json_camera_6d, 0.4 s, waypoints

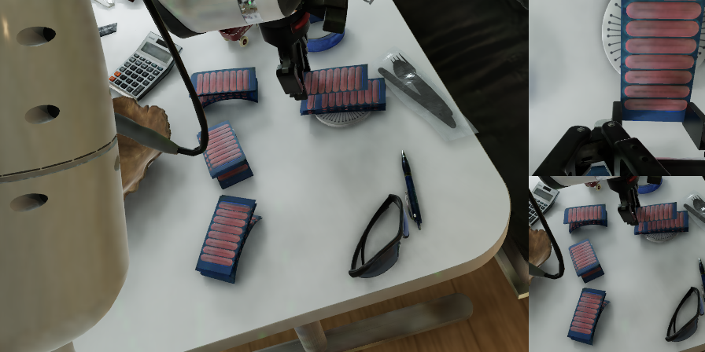R 63 -154 939, 27 56 79, -13 83 -54, 56. Camera 717, -25 -57 -78
{"arm": {"position": [0.063, -0.154, 0.939], "rotation": [0.956, -0.045, -0.290, -0.126, 0.830, -0.543], "gripper": 0.056}}

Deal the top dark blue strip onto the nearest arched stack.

{"arm": {"position": [0.007, -0.073, 0.869], "rotation": [0.904, -0.423, -0.055, 0.306, 0.734, -0.607], "gripper": 0.045}}
